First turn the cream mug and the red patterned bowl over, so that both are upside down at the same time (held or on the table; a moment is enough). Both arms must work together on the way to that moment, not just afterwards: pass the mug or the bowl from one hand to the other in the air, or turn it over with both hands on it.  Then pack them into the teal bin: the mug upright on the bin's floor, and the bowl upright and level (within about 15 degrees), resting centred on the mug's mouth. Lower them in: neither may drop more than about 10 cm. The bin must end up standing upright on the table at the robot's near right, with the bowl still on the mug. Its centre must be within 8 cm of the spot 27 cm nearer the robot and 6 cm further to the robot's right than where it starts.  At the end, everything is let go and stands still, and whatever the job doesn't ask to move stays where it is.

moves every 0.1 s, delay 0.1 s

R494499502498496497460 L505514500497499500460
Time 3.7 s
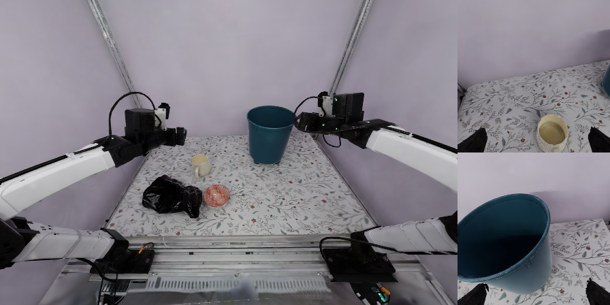C540 R578585399482537591597521510094 L442585390517534593598505481095

R489499504497492493460 L510527500494498500460
R483497505495488490460 L514541500492497500460
R478491507496485488485 L516548500491495500484
R477486505498484488490 L513543500492494499490
R475487503498483488500 L511537500494493498500
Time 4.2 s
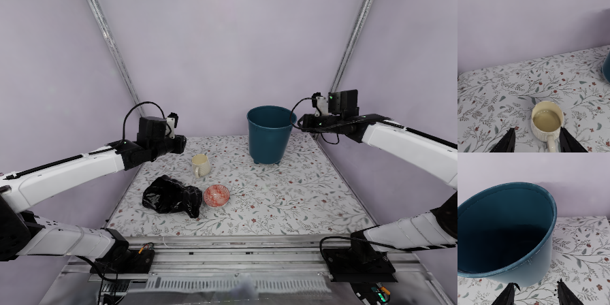C540 R576587401479545587598514517041 L447598389516544588598505480041

R475490502497482487500 L510534499495492497500
R476491502497483488500 L510533498496492497500
R475492502496483487500 L510536497496492498500
R475493501496482487500 L509537497496492498500
R475493500496483488500 L508535497496492498500
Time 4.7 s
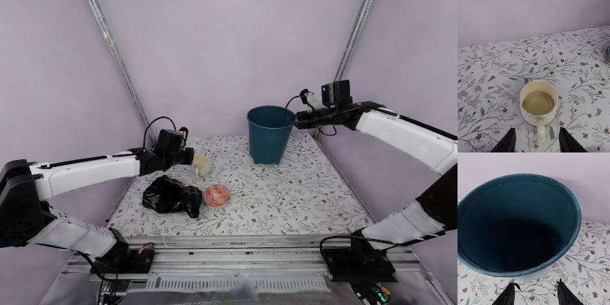C540 R569586403471553580595502532041 L452614387512554584599503484041

R476494500496482488500 L506536496496492498500
R477496499496482488500 L505537495496492498500
R477495499497482489500 L504536495497493498500
R475496498496480487500 L501539496497493498500
R473497497496478486500 L499539498498493498500
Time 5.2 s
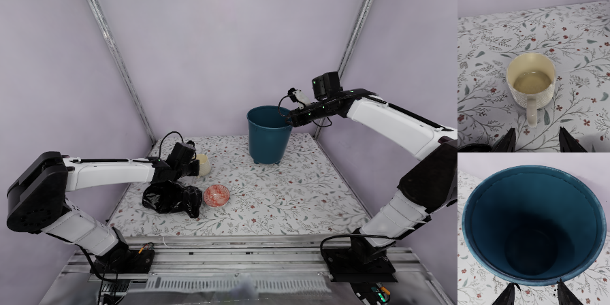C540 R563586405466561571587492549041 L455631383508562578599502488041

R477496497497482489500 L497526501500494498500
R477500495496481488500 L498518503502495498500
R477502494495480487500 L499510504503495497500
R473500495496477485500 L499505505503496497500
R471504494495475484500 L498503504503496499500
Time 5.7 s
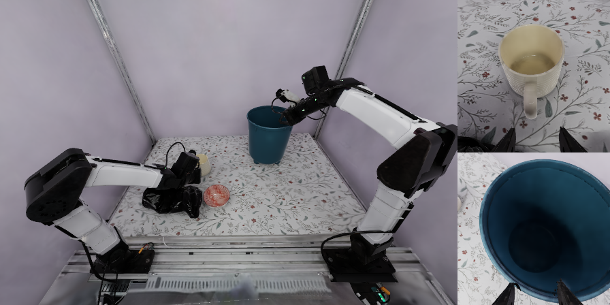C540 R555586407463570561574482565041 L455642382506565576600500491041

R473508490494475484500 L498499503503497499500
R477509489495477486500 L498497503503497500500
R481509487495480488500 L497498503502497500500
R485508486496482490500 L497499502502497500500
R486504488497484492500 L497499502502498500500
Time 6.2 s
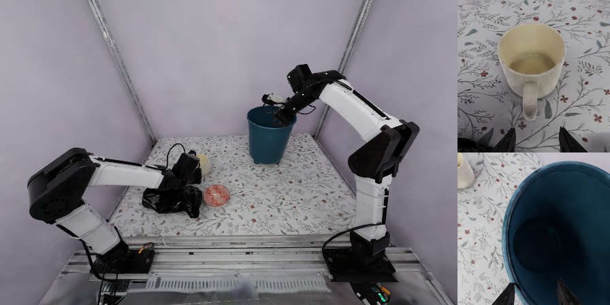C540 R547589407463579549553475581041 L455643382506564576600499492041

R487503489497486493500 L498499502
R487503490498487494500
R487504490498488495500
R489505489497489495500
R491501491498491497500
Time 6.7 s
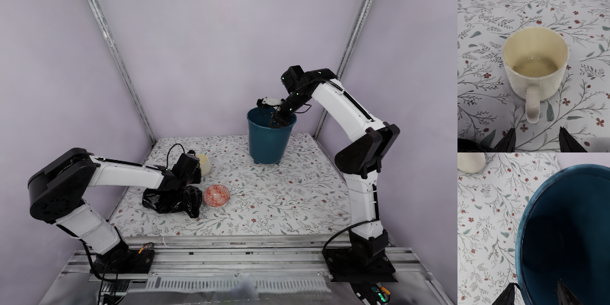C540 R545591406464583542539473588041 L454642383505563578600499494041

R492499492499494498500
R494500491498495499500
R494498492499496500500
R494497493500496501500
R494497494500497501500
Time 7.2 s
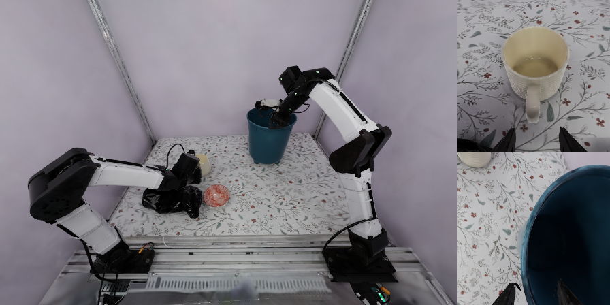C540 R544592406464585540535473590041 L454642383505563578600499494041

R494497495
R495496495
R498496497
R500496499
R501496499
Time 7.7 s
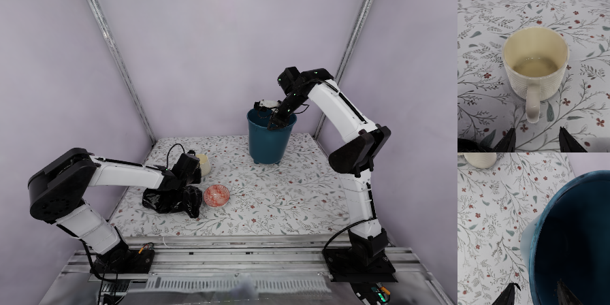C540 R542592404463585538533474591041 L454642383505563578600499494041

R501496499
R502496500
R501496500
R501496500
R502496500
R501496500
R501496500
R501496500
R501497500
R501498500
hold
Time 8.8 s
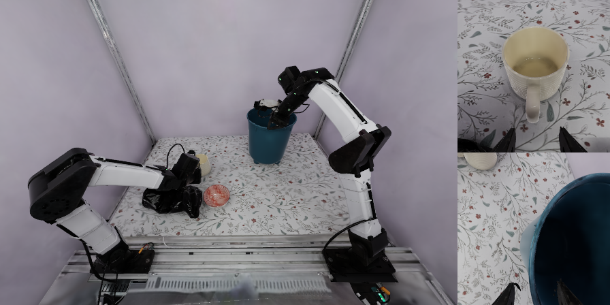C540 R542591404462584538533473591041 L454642383505563578600499494041

hold
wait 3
R497508504 L500506507500502500500
R494515507 L499511513500505500500
R493516508 L500511513500505501500
R490518511 L499509515501504500500
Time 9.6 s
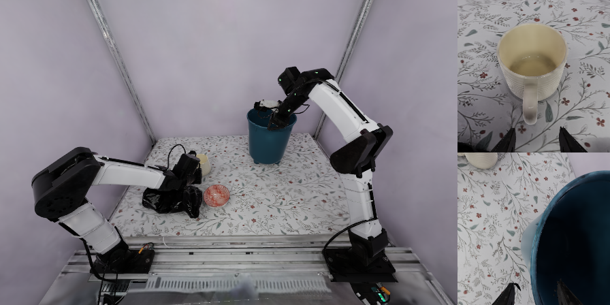C540 R542593404463585538533474591041 L455645384506564577600499492041

R489516513 L501506514502504500500
R488518512 L502505514502503500500
R489516510 L501504513502502500500
R489514510 L502501513
R491513508 L503497511503501499500
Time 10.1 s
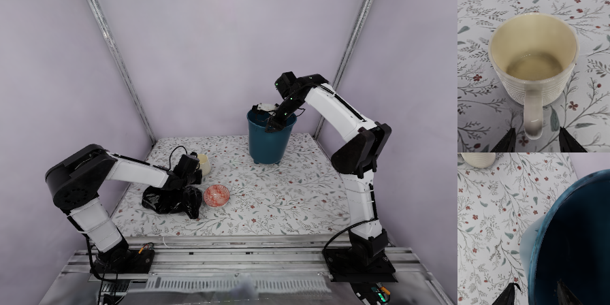C540 R540597406462585538532474591041 L454650387507565575599501490041

R492512508 L503496513503501499500
R492515508 L503495514503501499500
R491518507 L503495515504501498500
R492516506 L503493514504501498500
R493514505 L504490512504501498500
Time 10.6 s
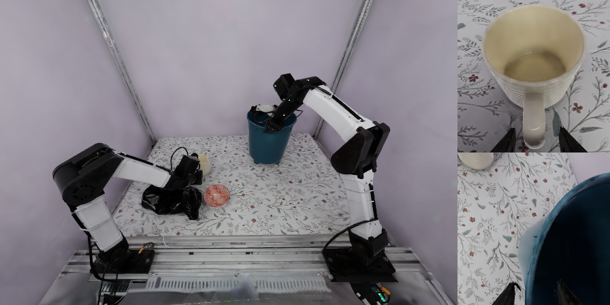C540 R539598408462584539532473591041 L454652389508566575599501489041

R494511505 L503489510504501498500
R495511504 L503489509504500498500
R495511504 L503490509503500499500
R496510503 L503490509503500499500
R498507503 L502491508503500499500
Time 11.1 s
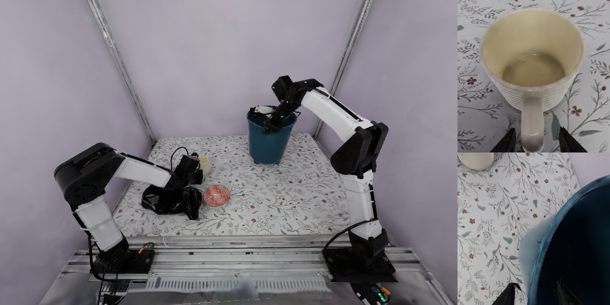C540 R538600408462584539532473591041 L455652390508565576599500489041

R500506503 L501494505
R501506502 L500498502
R501504501
R501504501
R500503500
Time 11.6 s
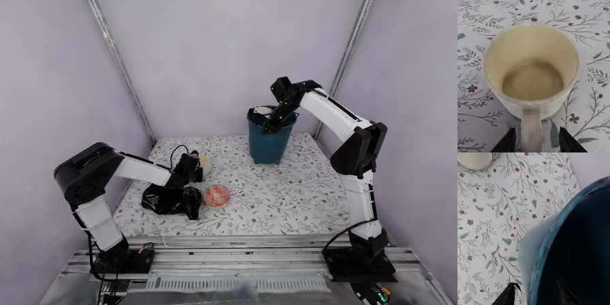C540 R537601409462584539533472590041 L455650391509563577599500489041

R500503500
R500503500
R500503500
R500503500
R500503500
R500502500
R500502500
R500502500
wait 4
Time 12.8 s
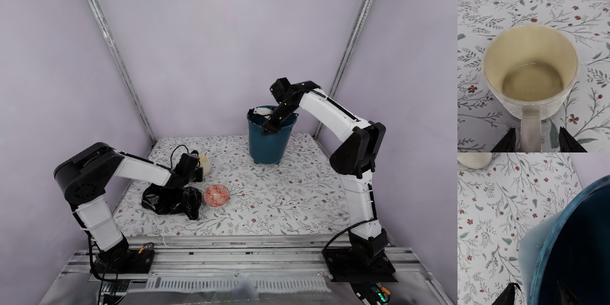C540 R537602409463584539533473590041 L455650391509563577599500489041

hold
R501498499500500500460 L500500500500500500460
R501499499500500500460 L499500500500500500460
R501499500500500500477 L500500500500500500476
R501498501501500500493 L500501499500500500484
R501498501501500500493 L500501499500500500484
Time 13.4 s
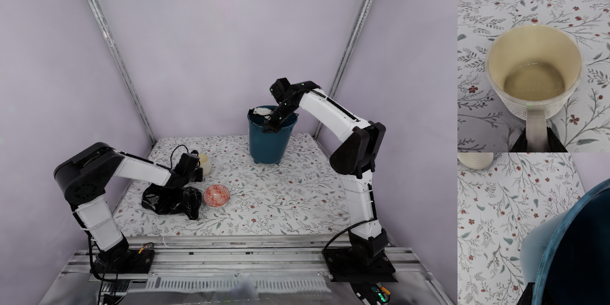C540 R537602408462584538533474591008 L455650392509563577599500489016

R501498501501500500493 L500501499500500500484
R501498501
R501498501
R501498501
R501498501
R502488489500502500493 L504486496500504501490
R504479477500504500493 L508472493500507502490
R506478462500506500493 L513466489501511504490
R508478448500508500493 L517461487502515505490
R508478441502509501493 L523458487505518504490
R505478459504508502493 L522461494506514501490
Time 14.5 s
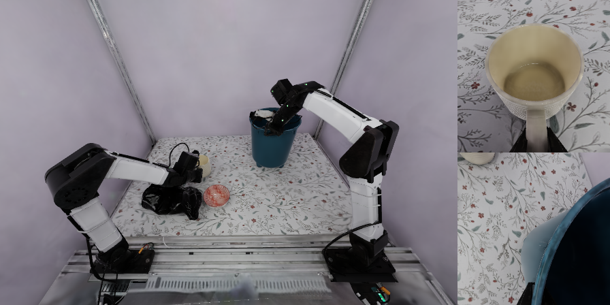C540 R539601399466587536536476590008 L456648388510567573598505481016

R503481468506509503493 L524459496508515499490
R502482473508509504493 L525457497509515498490
R504485466508510503493 L528454495510517498490
R504481472508509503493 L526455497510514497490
R504481470507509503493 L527453497511514496490
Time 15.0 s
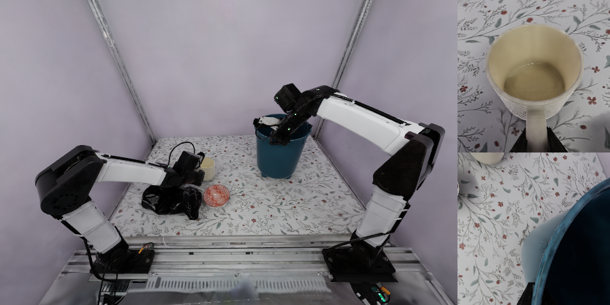C540 R541601382469588537542478588008 L460646382518570569593511464016

R505482472508510503493 L527452498511515496490
R507487464507511502493 L528451496512516497490
R505485473507509503493 L526452499512513495490
R506482473508510503493 L527450499512514495490
R508484473508511503493 L527450498512515495490
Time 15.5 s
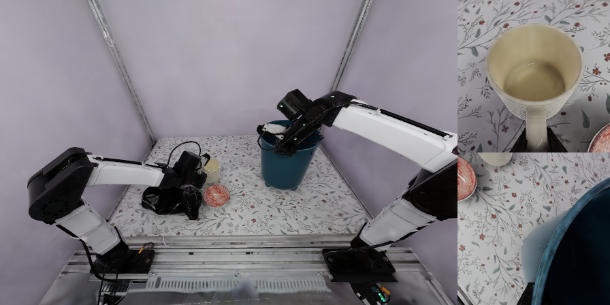C540 R543599367472588539549478585008 L465643377526571566585516450016

R510490464507512501493 L529449495512517495490
R508490472506510502493 L526451497511514494490
R510494473506511502493 L530449494512517494490
R511501473506512501493 L532448492512519495490
R511505477506511499493 L530449493512517494490
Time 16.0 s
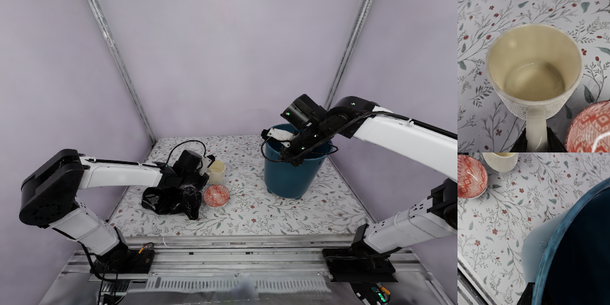C540 R544598354474587542555478580008 L470640373533571562575520437016

R508505483506509500493 L533446489512520494490
R508503493506509501493 L534445486512523495490
R508502500507508501493 L535444484512524495490
R506500503506506501493 L535446482512525495490
R505499505505505500493 L533449483511523494490
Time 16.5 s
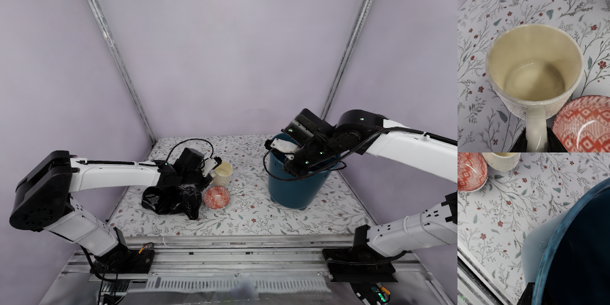C540 R545602346476586544560477577008 L477635368542572556558525423016

R505498505505504499493 L525454489509516493490
R505499505505503499493 L522456492509514493490
R505499505505503499493 L520457493509512492490
R504498504504502499493 L521457493509512492490
R502497503503501500493 L521456492508512492490
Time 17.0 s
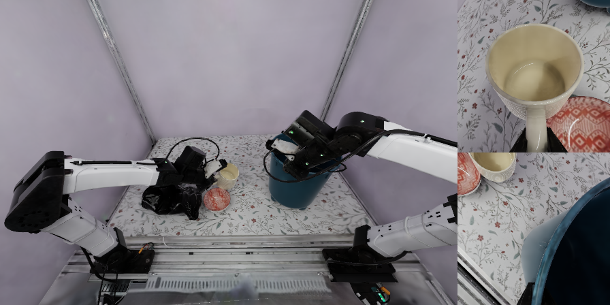C540 R546602347477586546562476575008 L482632363548572550544529415016

R500496503 L521457493508511491490
R499496502 L520456493508511491490
R499497501 L520456494508510490490
R498497501 L519456495508509490490
R498497501 L518457497508507489490
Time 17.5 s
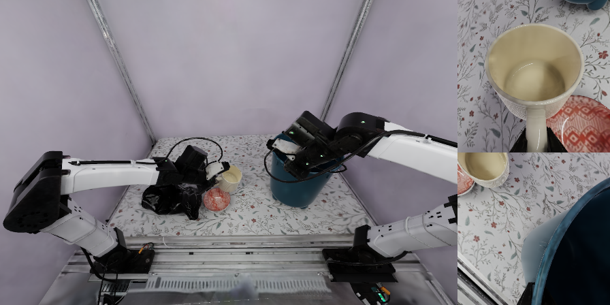C540 R547602347479585548563474573008 L484632360551573545535530411016

R498498501 L517457500508506489490
L516457501507504488490
L515457501507504488490
L515457502507504488490
L515460502507503489490
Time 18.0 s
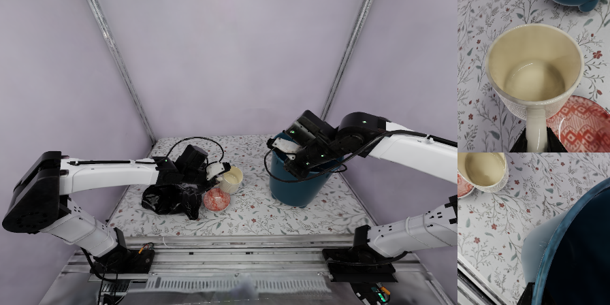C540 R547601348478585549563474573008 L485630359553573544533531411016

L512469502506503491490
L508484502504501494490
L504498502
L501505502
L500507501
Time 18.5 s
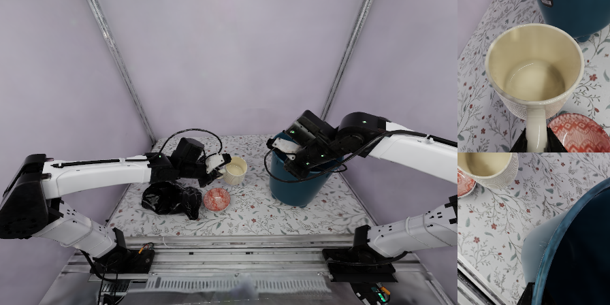C540 R547601348478585549562474574008 L488619360561564547533533412016

L499508501
L499508501
L498508501
L498509500
L498509500498499502490
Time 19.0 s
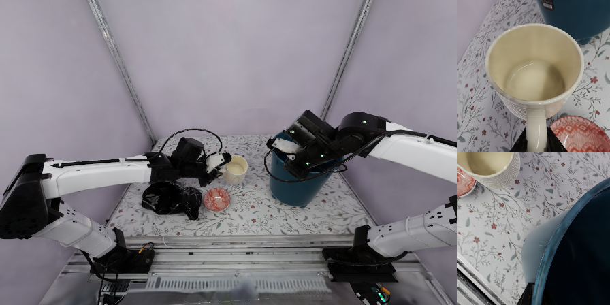C540 R547601348478585549562474574008 L489618360561563548534534412016

L498509500
L498507499
L498504499
L498501499
hold
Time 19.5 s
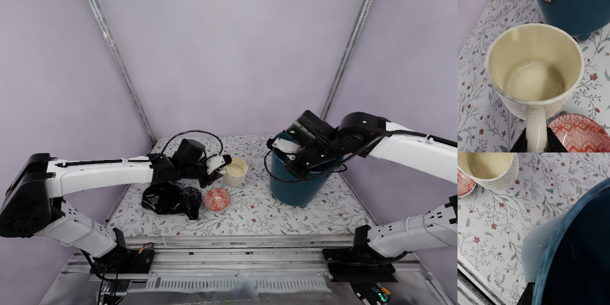C540 R547601348478585549562474574008 L489621360560564547533533412016

hold
R500500500500500500527
R500500500500500500527
R500500499500501500524
R502504498
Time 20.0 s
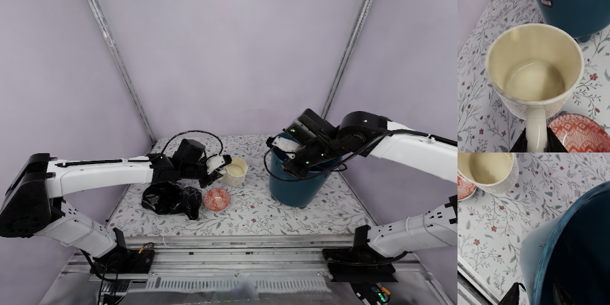C540 R546600348476583550562474574033 L489621360560564547533533412016

R503506497498501498500
R503506496498501498500
R502506496
R502506496
R502506496
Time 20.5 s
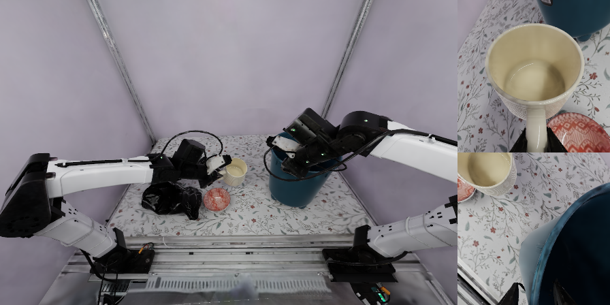C540 R546600349477583551563473573034 L488621360560565546533532411016

R501493492498499498500
R500479488499498498500
R487471495500494499500
R475469504502490500500
R474480510502490498500
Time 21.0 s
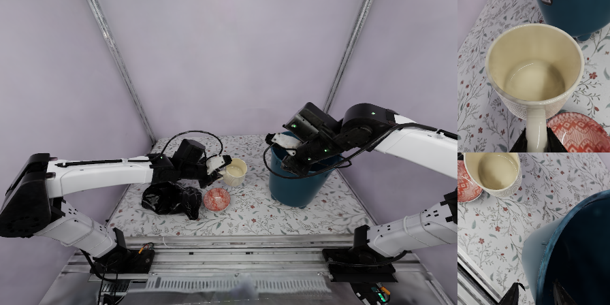C540 R544594347475583550561473575034 L488621360560565546533532411016

R470495515501487496500
R466502517501485496500
R465503518501485498500
R462506523502484500500
R460507527503484502500
